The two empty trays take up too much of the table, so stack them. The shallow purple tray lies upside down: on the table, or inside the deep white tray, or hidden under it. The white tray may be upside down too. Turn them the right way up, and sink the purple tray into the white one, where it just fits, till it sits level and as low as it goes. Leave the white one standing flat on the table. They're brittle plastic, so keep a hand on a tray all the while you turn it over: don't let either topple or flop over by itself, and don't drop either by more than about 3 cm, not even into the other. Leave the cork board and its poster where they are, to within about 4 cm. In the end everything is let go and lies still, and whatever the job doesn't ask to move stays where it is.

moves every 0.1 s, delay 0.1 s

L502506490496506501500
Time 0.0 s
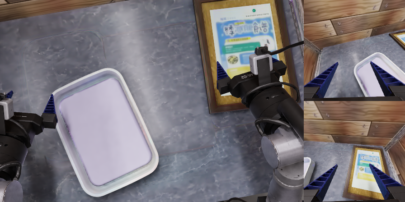C584 R556691301475555580595500530104e582689198 L423692278507555583600501491104e431681165

L505511480492512503500
L501515475490512504500
L502515475489512504500
L502514476489513503500
L503513476490513503500
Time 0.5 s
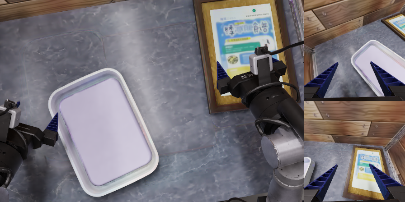C584 R556691301475555580595500530104e582689198 L426698266522569569594503466104e423675162

L502514475490512504500
L503515476490513504500
L504515476490513503500
L504515475490513503500
L504514475489513503500
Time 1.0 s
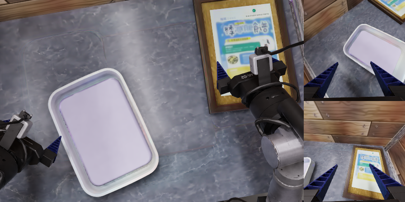C584 R556691301475555580595500530104e582689198 L428704255531580551584502446104e417669161

L505514475489513503500
L505514476490513503500
L505514476490513503500e485480500
L504513476490514503500e483476500
L503515474490514504500
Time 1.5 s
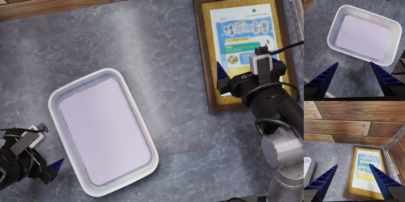C584 R556691301475555580595500530104e582689198 L430711242536589527568495427104e411662162

L504515474489513504500
L505513476489513503500
L504512478491512503500e488479507
L503510481493510503500e487476505
L502509483493509502500
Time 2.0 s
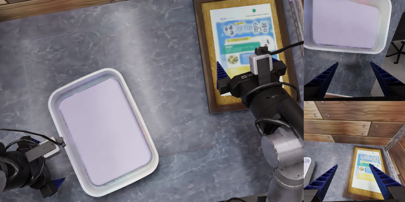C584 R556691301475555580595500530104e582689198 L432718228532595501549484414104e406654165

L503505492496505501500
L501504494497503501500
L501504492497504501500e493486504
L501504492497505501500e492483504
L500503493497504502500
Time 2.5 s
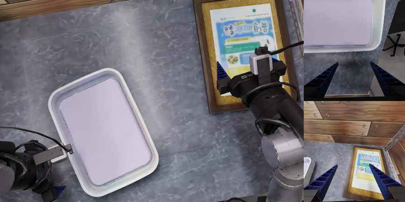C584 R556691301475555580595500530104e582689198 L433720225531595493542480412104e404649167

L501503494497503501500
L501503493497503501500
L500504493498503501500e497492504
L500503495498503500500e496490503
L500501498
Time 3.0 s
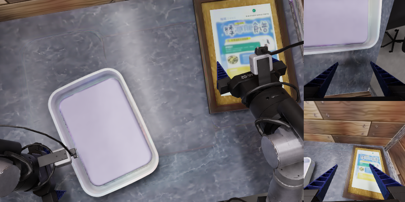C584 R556691301475555580595500530104e582689198 L434722221529595487537476410104e402647169

hold
hold
hold
L503514503
L507528506501500501500
L508523503
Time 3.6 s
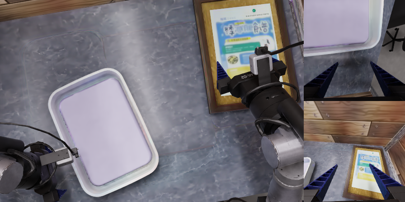C584 R556691301475555580595500530104e582689198 L434726222528595487537477410104e403648171

L509519503
L510523506
L517518505499499499500
L520510506500498500500
L525504505500493500500
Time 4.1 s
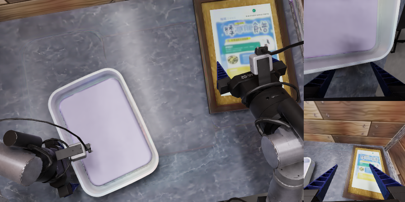C584 R556691301475555580595500530104e582689198 L440736225528595487538477410104e407656173

L530501501500490499500
L533499502501488499500
L537500502500486499500
L525500502500492499500
L524499503500493500500
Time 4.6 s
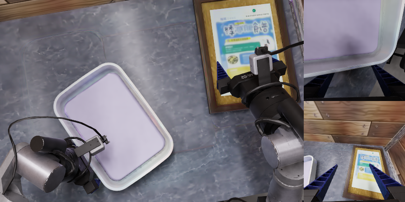C584 R556691301475555580595500530104e582689198 L456737226531595493556476421104e411663174

L530499507500487500500
L527499505501492499500
L524499507501491500500
L530499511500487500500
L524499507500493499500
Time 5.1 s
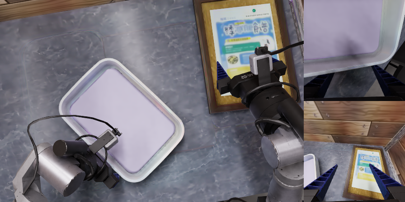C584 R556691301475555580595500530104e582689198 L470737230531595501573477436104e416669177

L522499509500492499500
L528499514500487500500
L522499510501492499500
L520499511501492499500
L526500517500486500500e515508517
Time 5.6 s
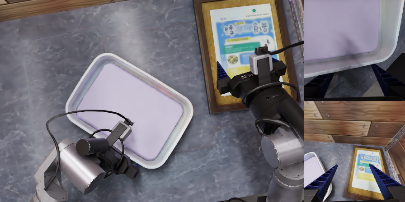C584 R556691301475555580595500530104e582689198 L480737236530595506583477450104e424675182

L522499513500491500500e510504516
L519499515500492500500
L524500520500486500500
L518499515500491500500
L515500515500492500500
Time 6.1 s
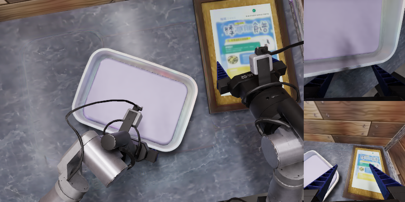C584 R556691301475555580595500530104e582689198 L491737244529595512591477467104e432678189

L519501523500487500500e517502519
L517500517500491499500e511500517
L515500519500491500500
L518500526500486500500
L513499518500491500500
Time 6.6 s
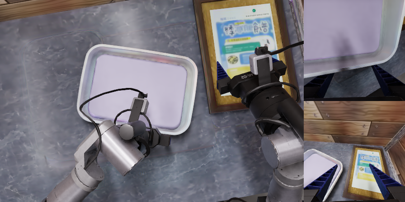C584 R556691301475555580595500530104e582689198 L501737255526595519596476489104e440679197

L510500518500491500500
L514501527500487501500
L512499521500491500500e512494518
L506499523500493500500e506490519
L502501529500493501500
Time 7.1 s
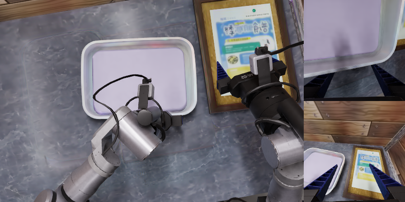C584 R556691301475555580595500530104e582689198 L506737266522595522597477505104e449678205

L503499521500495500500
L499499518
L497500520
L497499520
L499499515e498489512
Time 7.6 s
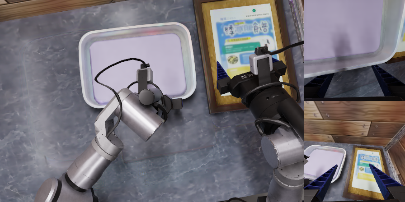C584 R556691301475555580595500530104e582689198 L506737276521595523597477509104e452675212

L499499511e496490510
L497500510
L498500508
L499500507
L500499507
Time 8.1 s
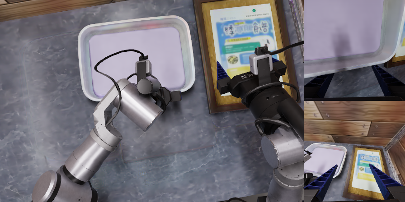C584 R556691301475555580595500530104e582689198 L505737281521595523597477509104e452671216

L500499507
L500499508
L500499506e497493506
L501499503e496494504
hold
